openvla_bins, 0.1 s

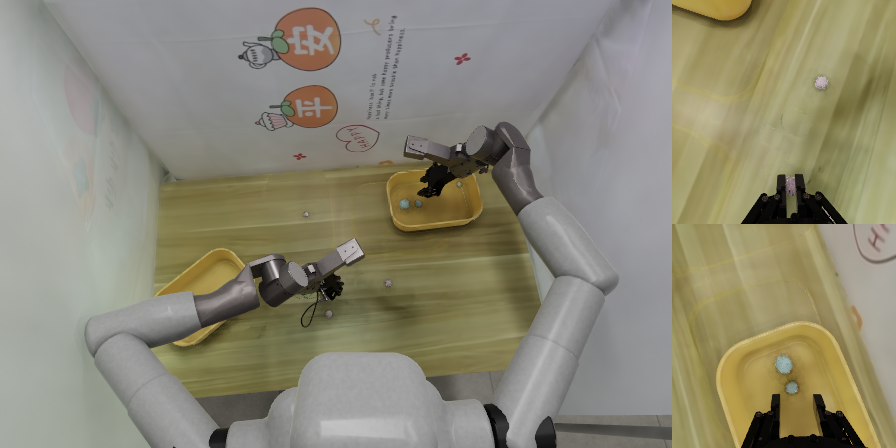R 227 -98 1207, -38 26 89, 24 -90 36, 33. L 6 145 1167, 45 12 88, 46 81 -35, 9. Camera 1201, -2 -38 -92

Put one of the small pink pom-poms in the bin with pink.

128 128 128 128 128 128 120 106 124 125 126 122 117 0
